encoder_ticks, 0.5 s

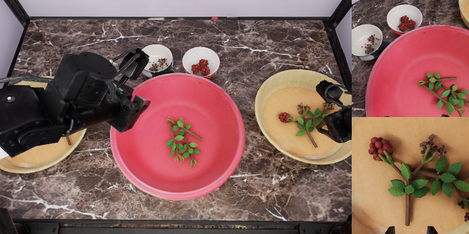R joints 0 75 50 -47 -9 -27, 273 -385 90, 29 15 -94, 43 -90 0, 30. L joints -53 82 73 -34 -11 -10, 273 92 229, 56 -45 -69, -62 -78 0, 47. Camera -2 2 706, 44 1 -90, 1 -100 -1
2048,2903,2613,1511,1949,1741,30,1445,2983,2874,1661,1923,1936,47

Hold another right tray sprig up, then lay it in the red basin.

2053,2919,2531,1630,1953,1754,29,1445,2983,2876,1661,1923,1936,48
